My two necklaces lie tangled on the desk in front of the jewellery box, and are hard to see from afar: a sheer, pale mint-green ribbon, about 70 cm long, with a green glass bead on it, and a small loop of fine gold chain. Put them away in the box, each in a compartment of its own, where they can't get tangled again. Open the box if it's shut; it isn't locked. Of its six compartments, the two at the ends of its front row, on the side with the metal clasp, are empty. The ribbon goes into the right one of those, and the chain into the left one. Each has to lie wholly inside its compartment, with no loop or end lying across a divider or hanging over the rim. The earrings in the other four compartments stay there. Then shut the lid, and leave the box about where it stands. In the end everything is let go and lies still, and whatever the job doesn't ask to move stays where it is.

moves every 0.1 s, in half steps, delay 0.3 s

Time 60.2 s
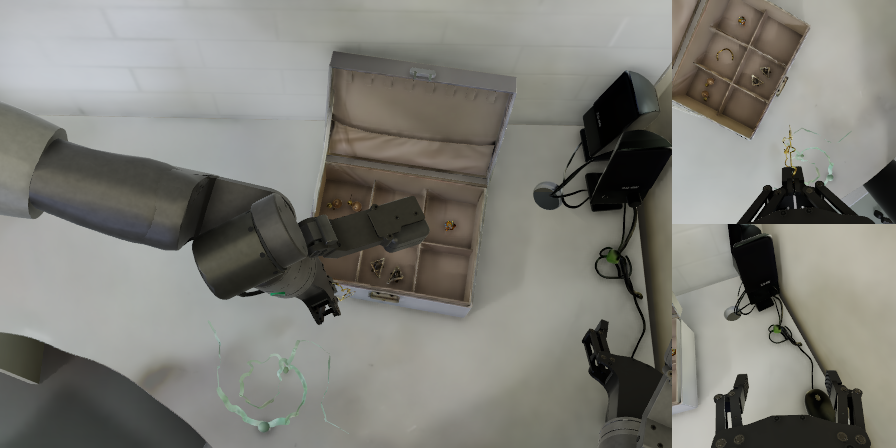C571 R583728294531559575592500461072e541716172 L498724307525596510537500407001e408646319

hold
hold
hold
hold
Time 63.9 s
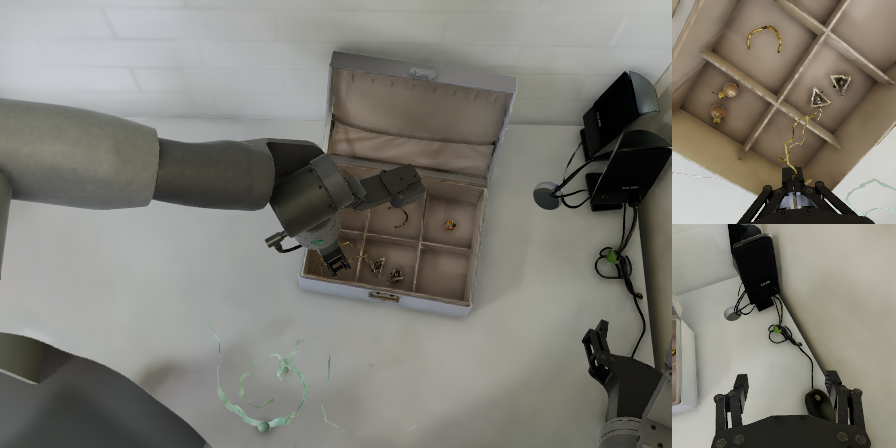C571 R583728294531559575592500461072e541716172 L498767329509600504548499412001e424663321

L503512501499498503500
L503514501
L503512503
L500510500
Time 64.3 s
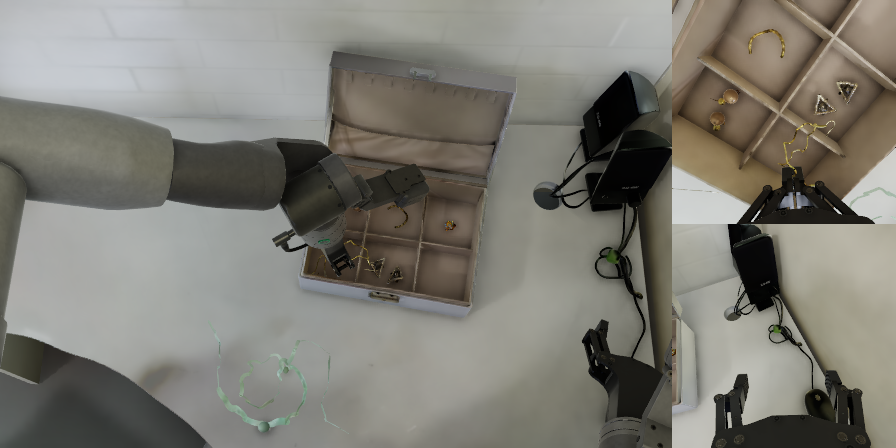C571 R583728294531559575592500461072e541716172 L499769330507600504549500413001e427664321

L500510500499500503500e518492501
L502512499e520492500
L502504506
hold
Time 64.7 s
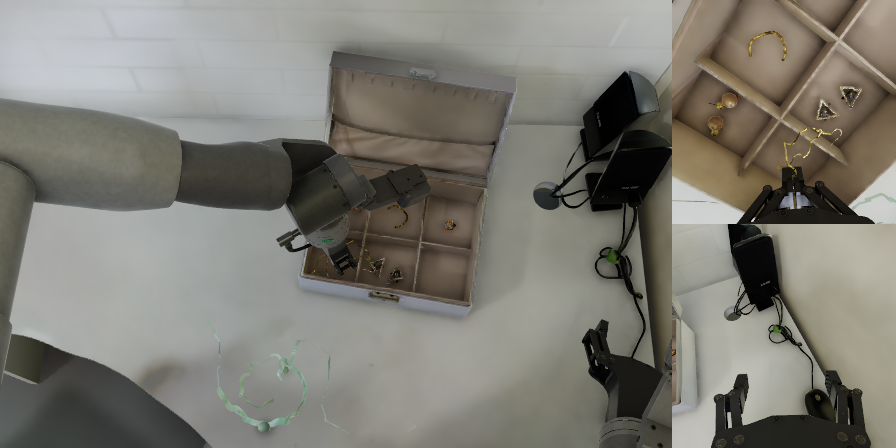C571 R583728294531559575592500461072e541716172 L500771330506600503549500413001e429664321

hold
hold
hold
hold
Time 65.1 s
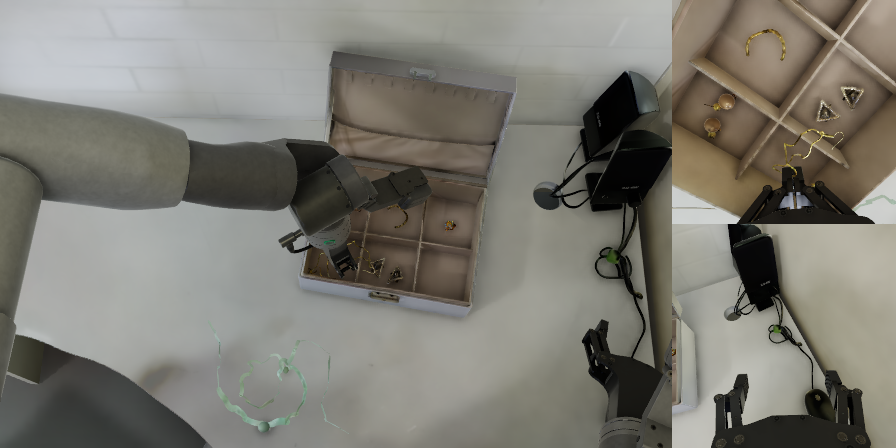C571 R583728294531559575592500461072e541716172 L500772330505600503549500413001e431663321

hold
hold
hold
hold
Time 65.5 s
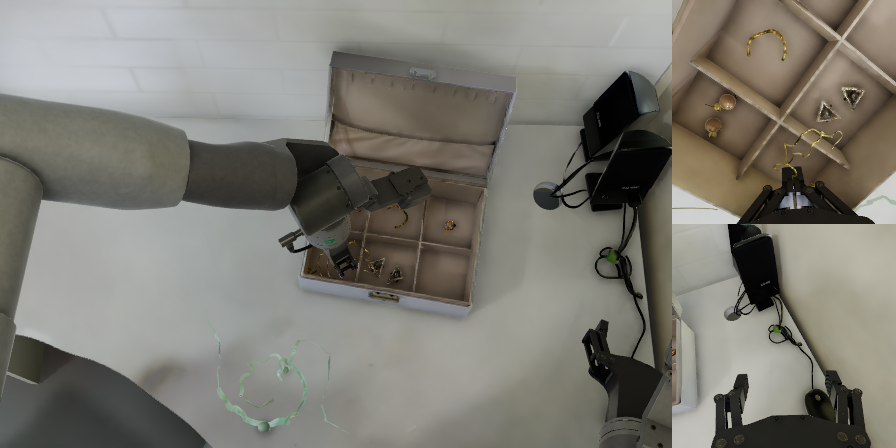C571 R583728294531559575592500461072e541716172 L500772330505600503549500413001e431663321

hold
hold
hold
hold
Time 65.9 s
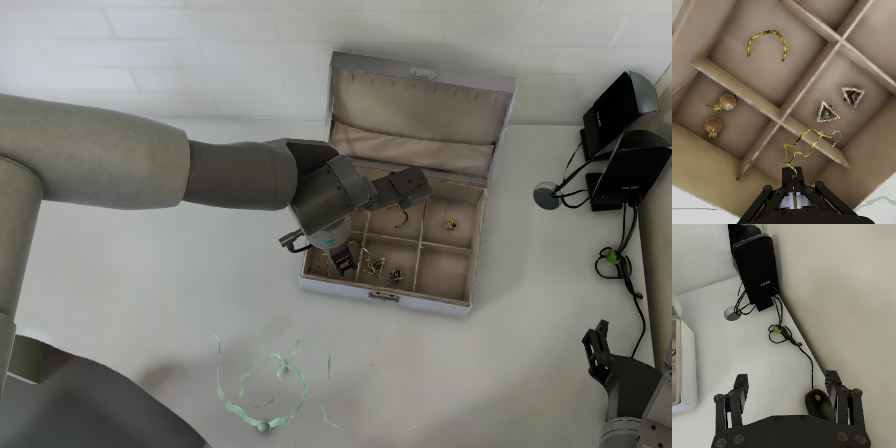C571 R583728294531559575592500461072e541716172 L500772330505600503549500413001e431663321

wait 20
L500498500500506500500
L498496501498512501500
L496490500499522503500
L494484500501530502500
L494482496499536503500
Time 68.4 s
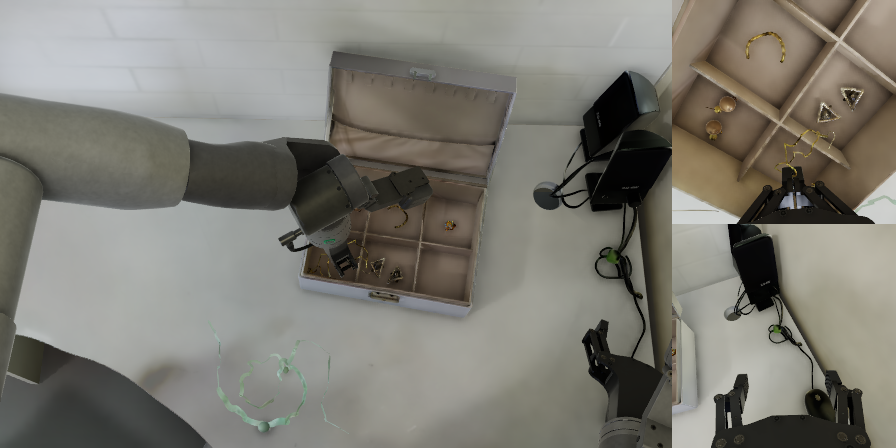C571 R583728294531559575592500461072e541716172 L500772330506600503547500412001e431663321

L490482498499538503500
L489482500501538502500e508456503
L489480500498538501500e512448504
L491480504501538502500
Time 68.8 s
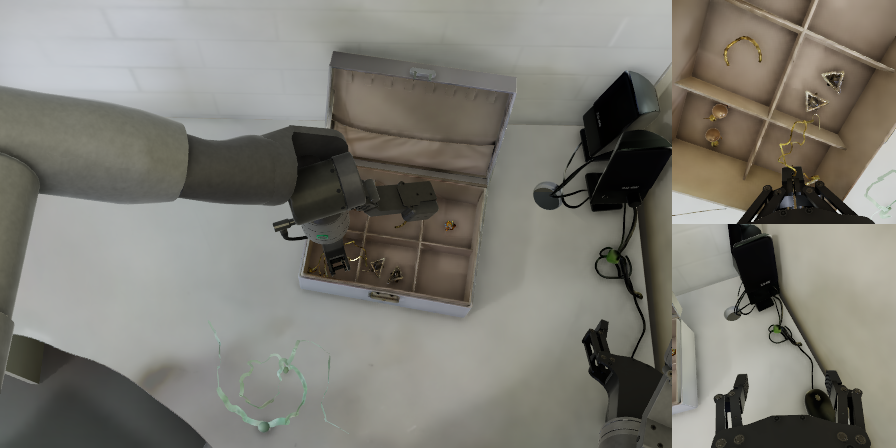C571 R583728294531559575592500461072e541716172 L499769330505600502525500403001e431660321

L493482503501538502500
L495484498501540502500
L493482499502538504500
L493484499502538504500
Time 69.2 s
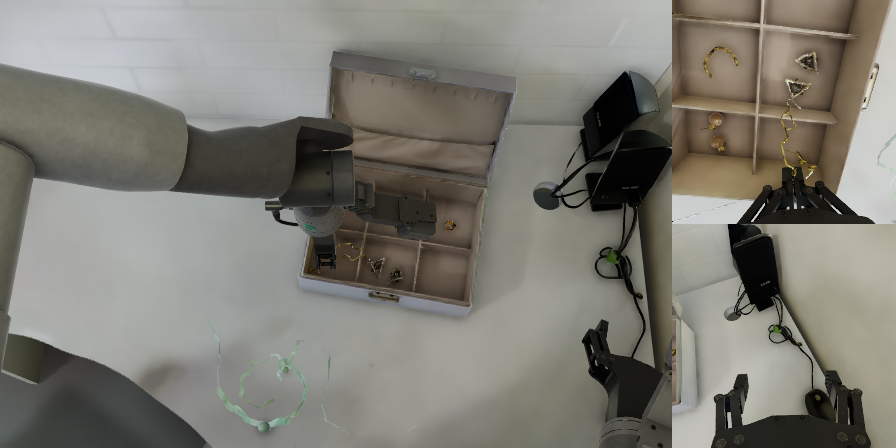C571 R583728294531559575592500461072e541716172 L497766330504600500497500400001e433651322

L494484500501538502500
L493484499501538502500e491490499
L493484499502538504500e486498502
L497486493498534501500
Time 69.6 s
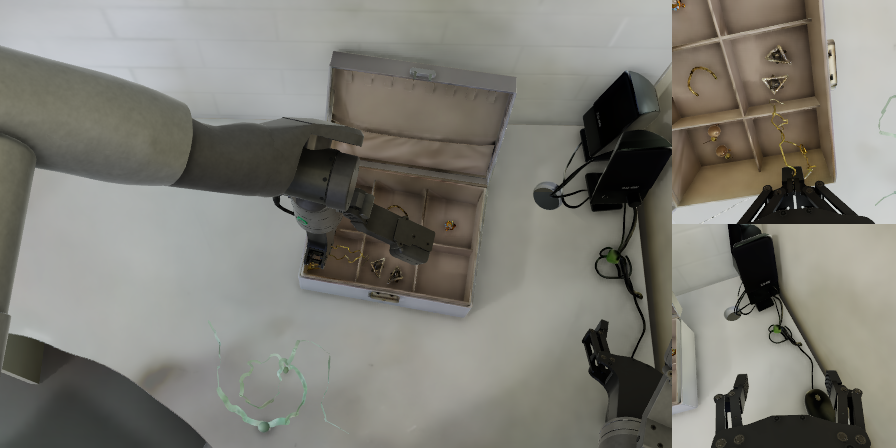C571 R583728294531559575592500461072e541716172 L497763330503600499469500405001e435645321

L498486494498534501500
L496488500501526502500
L497492499501518502500e486510502
L497498499500508500500e482518503
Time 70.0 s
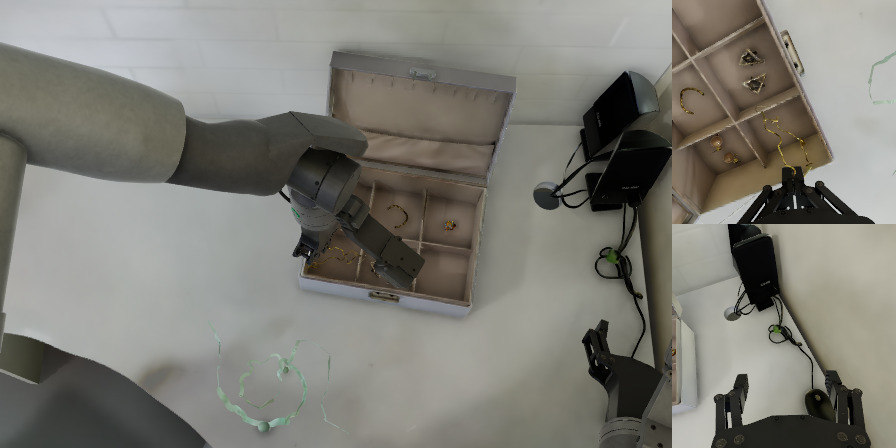C571 R583728294531559575592500461072e541716172 L496760330501600499444500417001e434643321

L500502494
L500500496
hold
hold
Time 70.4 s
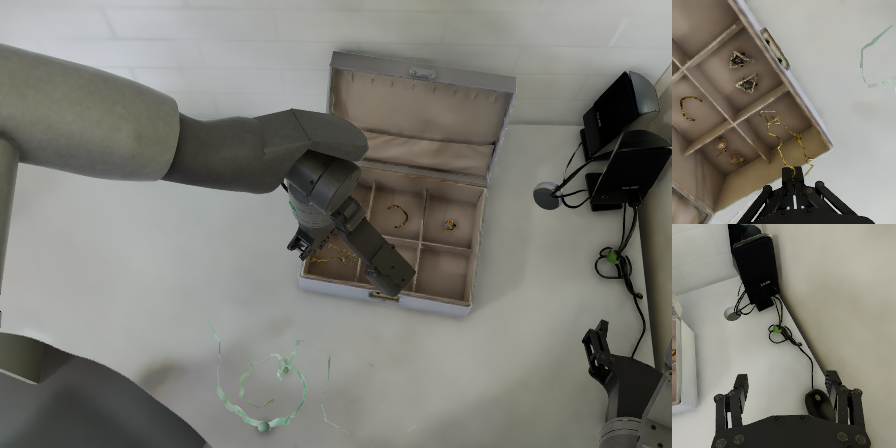C571 R583728294531559575592500461072e541716172 L495758330500600500435500424001e433642321

hold
hold
hold
hold
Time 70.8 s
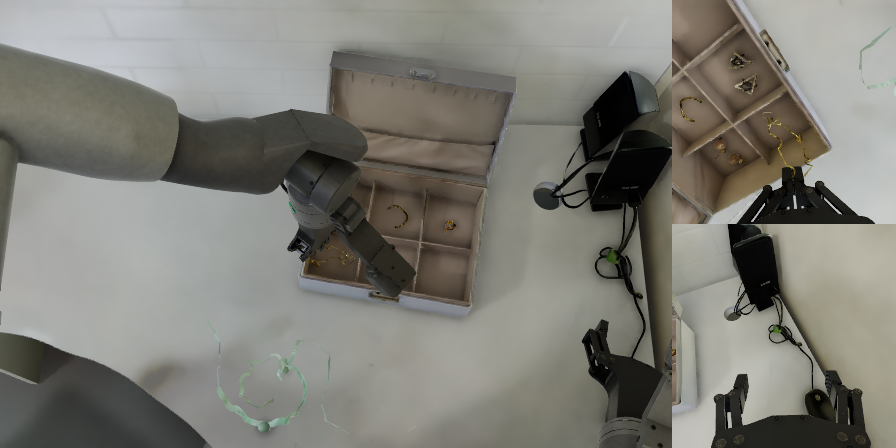C571 R583728294531559575592500461072e541716172 L495758330501600500435500424001e433642321

hold
hold
hold
hold
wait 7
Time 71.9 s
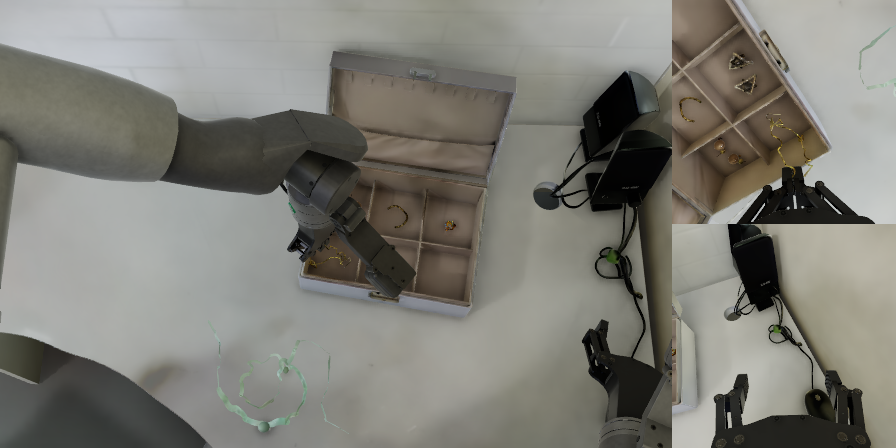C571 R583728294531559575592500461072e541716172 L495758330501600500435500424001e433642321

hold
hold
hold
hold
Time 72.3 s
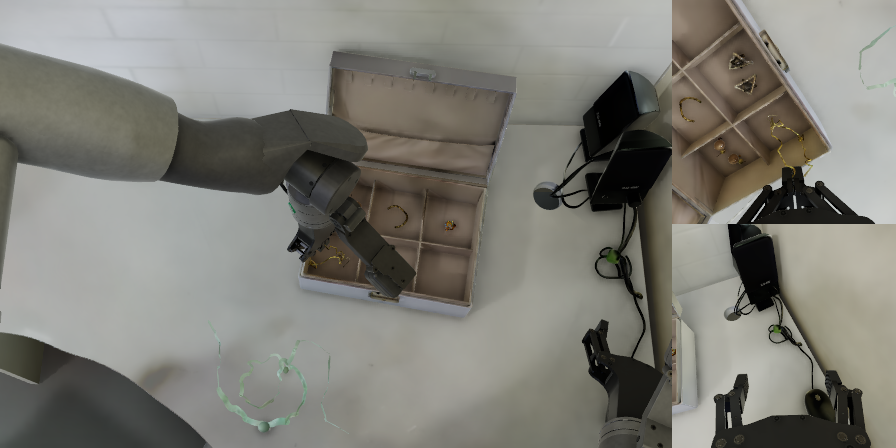C571 R583728294531559575592500461072e541716172 L495758330501600500435500424001e433642321

hold
hold
hold
hold
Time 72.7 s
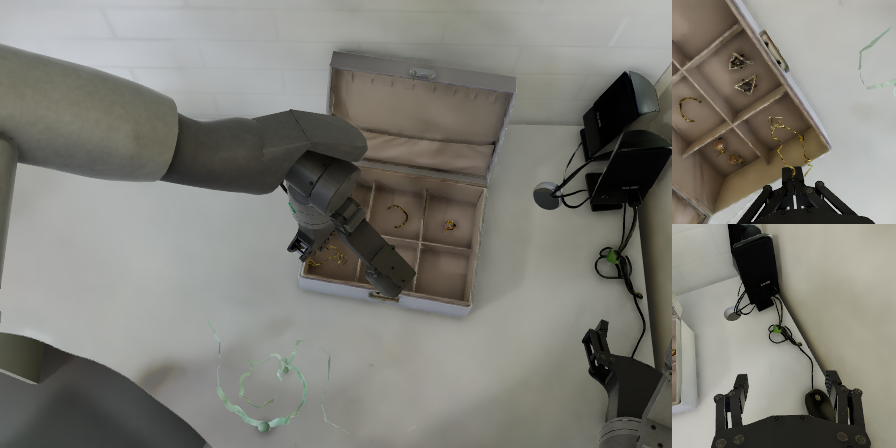C571 R583728294531559575592500461072e541716172 L495758330501600500435500424001e433642321

hold
hold
hold
hold
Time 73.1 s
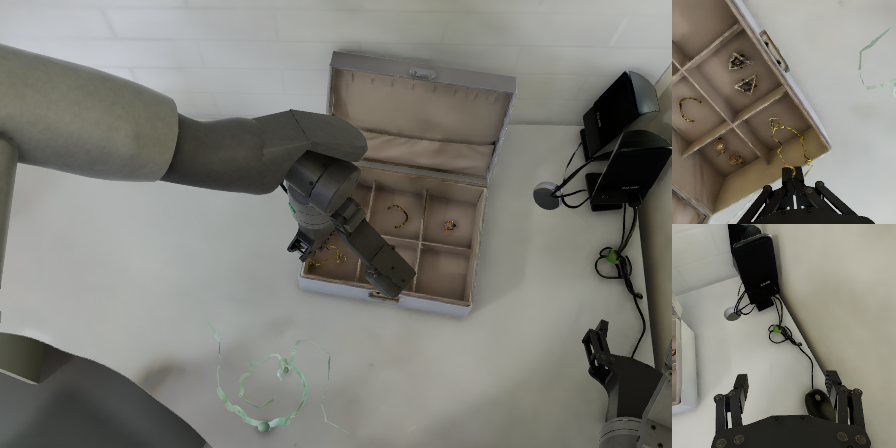C571 R583728294531559575592500461072e541716172 L495758330501600500435500424001e433642321

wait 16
L503504501
L506508500
L511516500
L513522501500498500500
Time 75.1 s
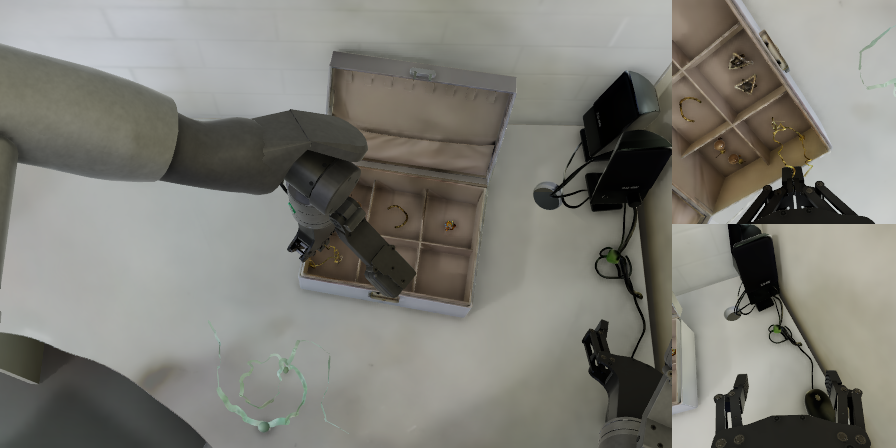C571 R583728294531559575592500461072e541716172 L495758330501600500436500424001e433643321

L512530502500494500500e505542502
L508534503500492500500e501546502
L503536497498490501500
L503530501500492500500
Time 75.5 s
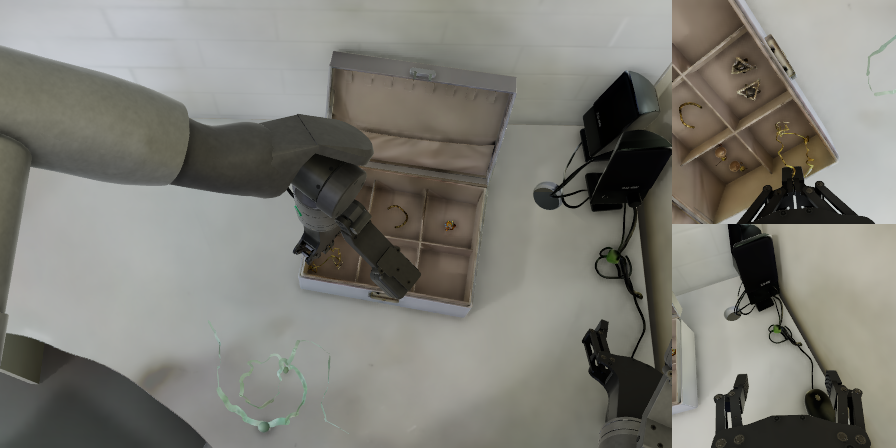C571 R583728294531559575592500461072e541716172 L497762330501600500436501423001e435646321

L504522500
L503516501500496500500
L504514498500496500500
L502512499
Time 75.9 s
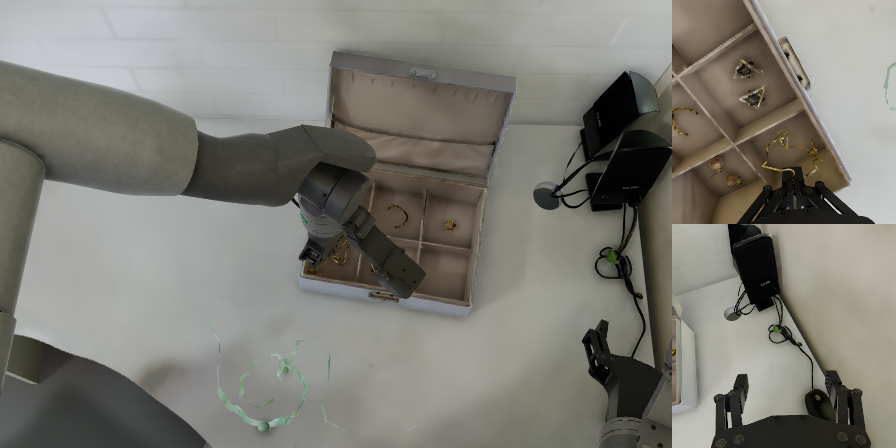C571 R583728294531559575592500461072e541716172 L497768331500600500441500419001e435652321

L502512499500496500500
L503510501
L503510501
L503510501500498500500
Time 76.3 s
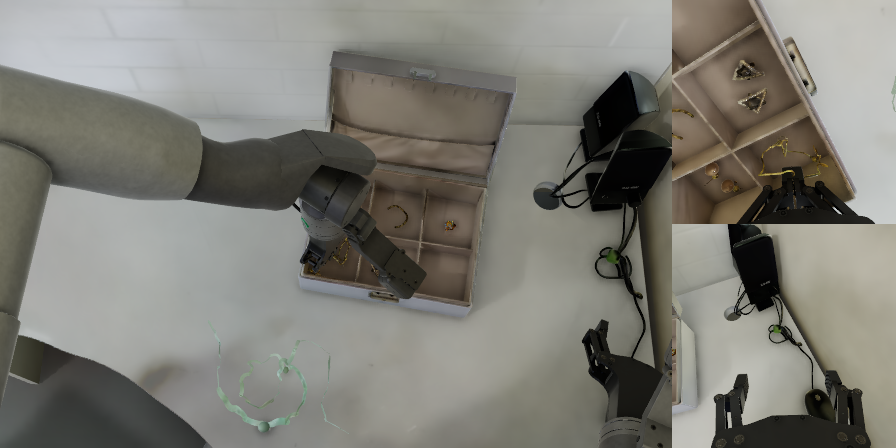C571 R583728294531559575592500461072e541716172 L498771331500600500443500418001e436655321

L504506498
hold
hold
hold
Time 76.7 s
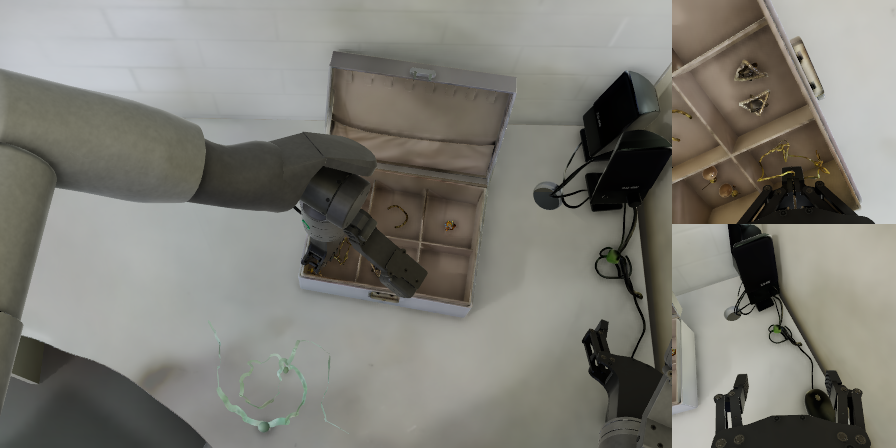C571 R583728294531559575592500461072e541716172 L498773331500600500445500417001e437656321

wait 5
L499500498490498502500
L500502494480498504500
L498502494474498504500
L496504491470498506500
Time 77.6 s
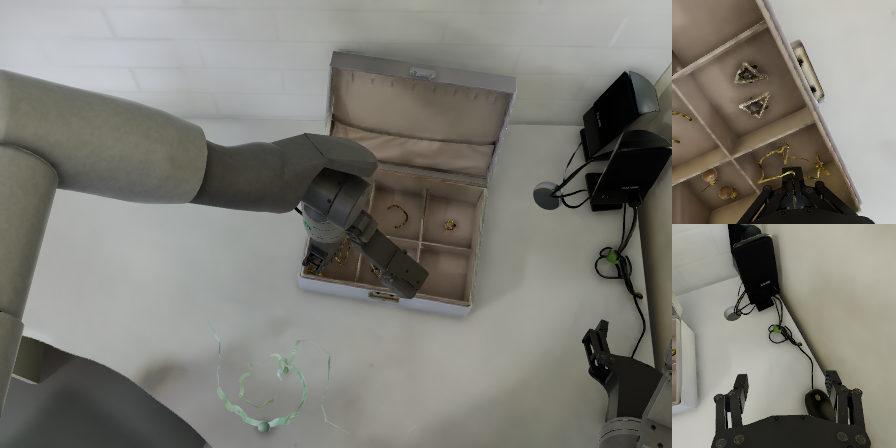C571 R583728294531559575592500461072e541716172 L498773330500600498445499416001e437656321

L497504497478498505500
L497504497483498505500
L495504493480500504500
L497504497488500503511
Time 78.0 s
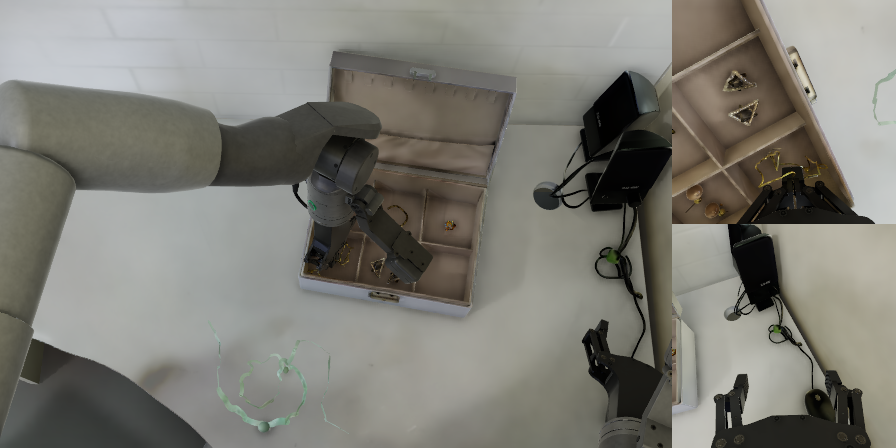C571 R583728294531559575592500461072e541716172 L498773328497598479446481418001e441658320

L497504503498498501511
L497500499498500501508
hold
hold
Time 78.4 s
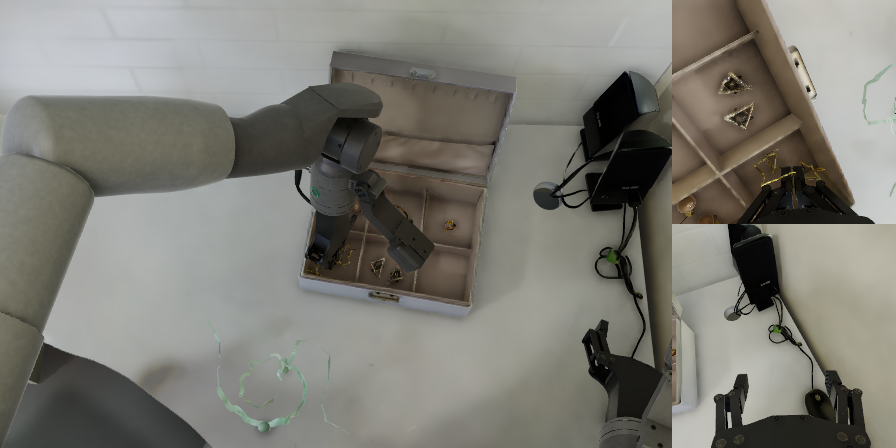C571 R583728294531559575592500461072e541716172 L498773327495595470447472420006e444661319

hold
hold
hold
hold
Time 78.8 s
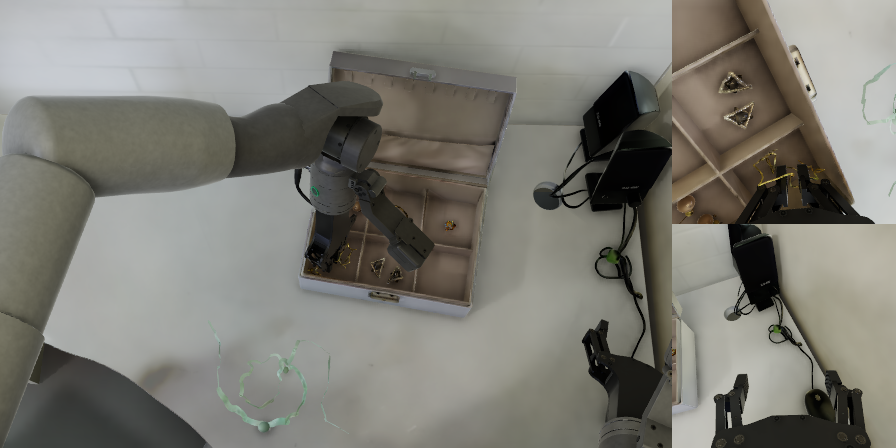C571 R583728294531559575592500461072e541716172 L498773327495595469448471420011e444661319

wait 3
L502494504
L502486506
L505470511504498500500
L505458513506496500500
L505450513511488500500
L507446512515482500500
L504448505520478500500
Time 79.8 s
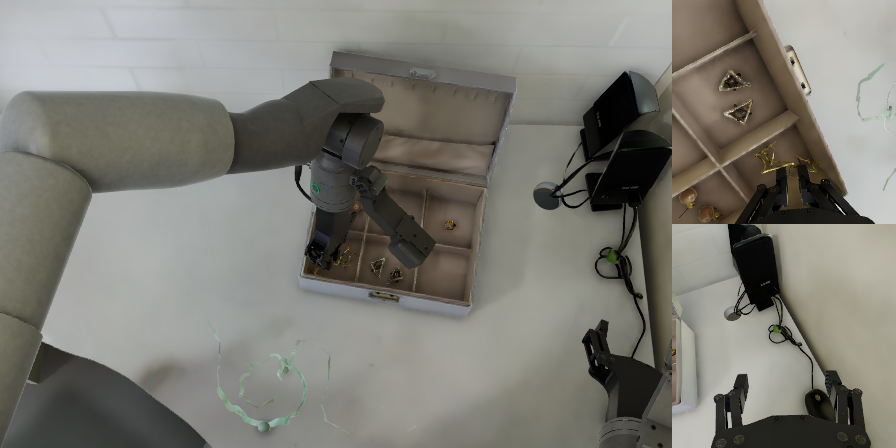C571 R583728294531559575592500461072e541716172 L498770328494595470448472419011e443659319

L502450499522474500500
L493462483517470499505
L487472475513468499505
L478482464510468498506
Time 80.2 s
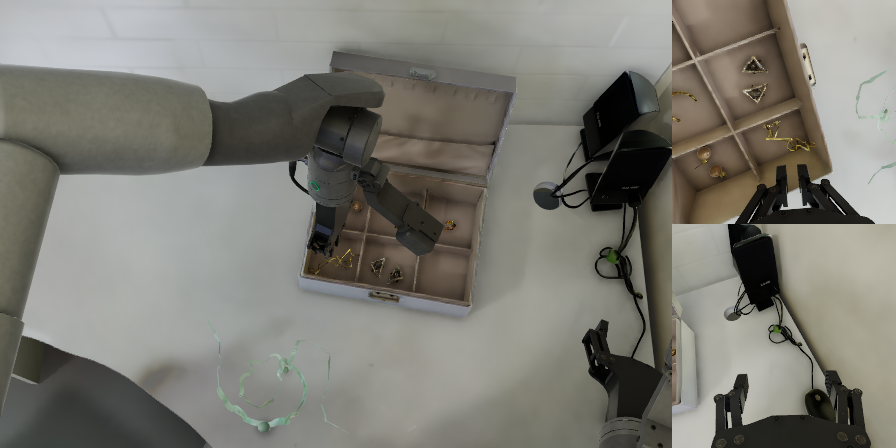C571 R583728294531559575592500461072e541716172 L498760330497598481461482410011e437652321

L473490457507466497500
L470494454506466498505
L470494454506466498500
L470492458508466499505
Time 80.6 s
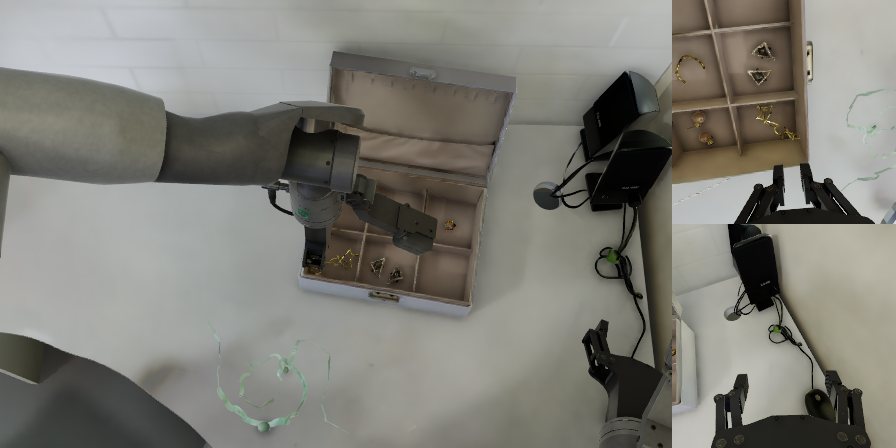C571 R583728294531559575592500461072e541716172 L494756325500600492484492402017e426653322

L466492460509466501500
L464498454506462500500e473476498
L464502454506462500500e482464499
L461508464506466504500
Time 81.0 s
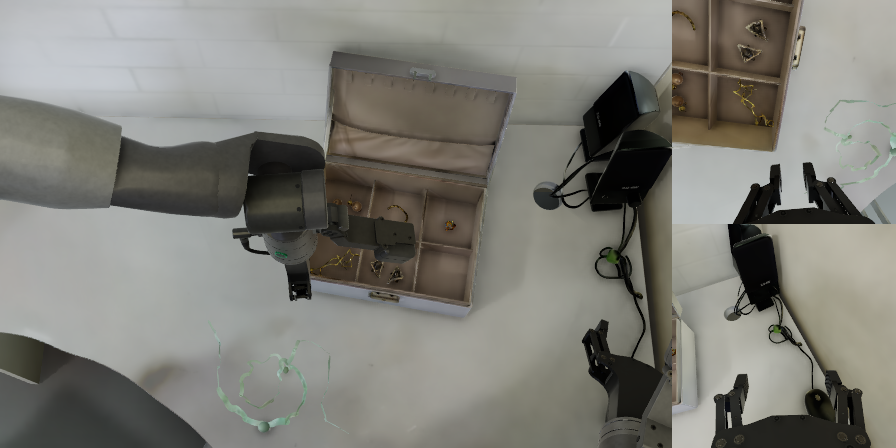C571 R583728294531559575592500461072e541716172 L489755316503600496509496400022e416658321

L467516462503466503500
L468520459501466502500
L464524456497466503500
L464526456497464503500
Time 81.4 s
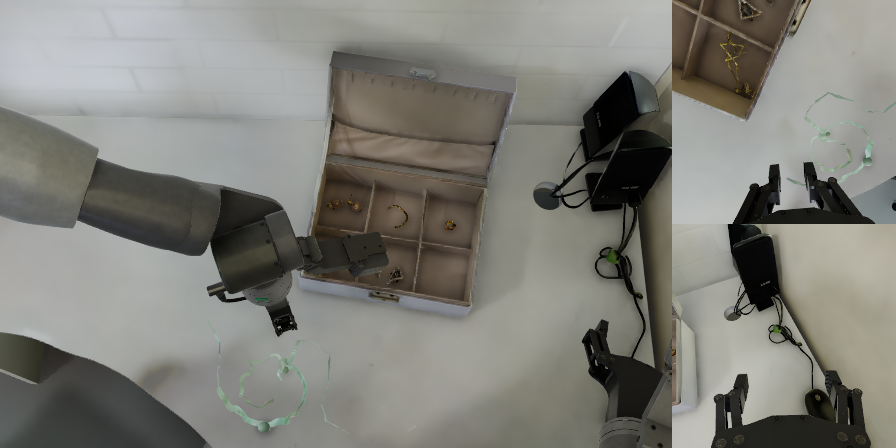C571 R583728294531559575592500461072e541716172 L482756307503600501536500407023e412655320

L466526456499464503500
L468524459499468503500e476534488
L473522466498474501500e478532488
L482518473498480501500
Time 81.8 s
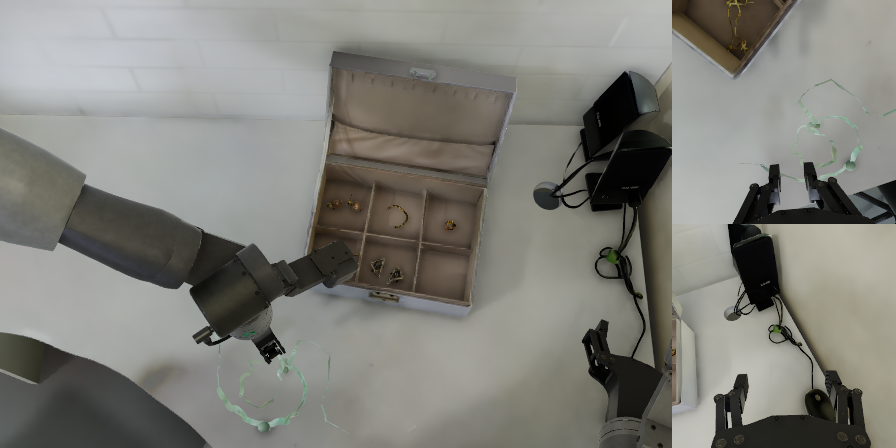C571 R583728294531559575592500461072e541716172 L476761299502600501559500419023e408658319

L489518483498488501500
L491520489498492501500
L493520494498494501500
L494516496
